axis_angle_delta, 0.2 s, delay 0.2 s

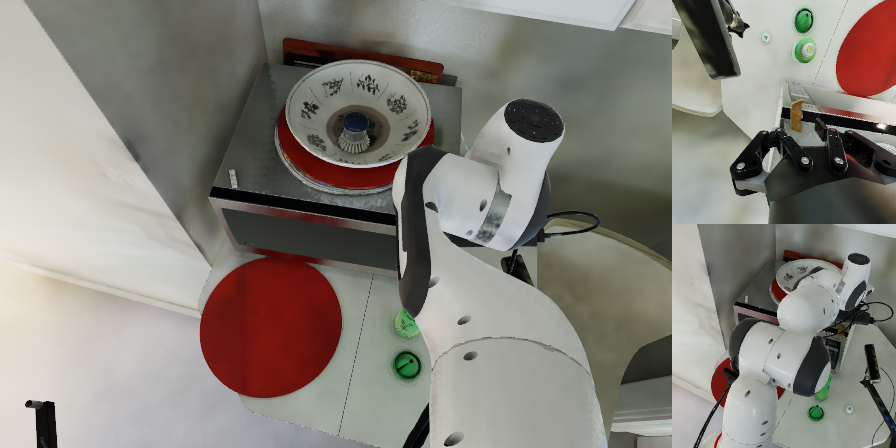R 605 -289 359, 17 -2 -98, 12 99 0, 53. Camera 252 -11 1028, 49 -7 -87, -13 -99 0

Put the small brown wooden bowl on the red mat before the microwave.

position: 0.3 0.0 -2.0; rotation: 0.12 0.04 0.99 0.3; gripper: 5.3
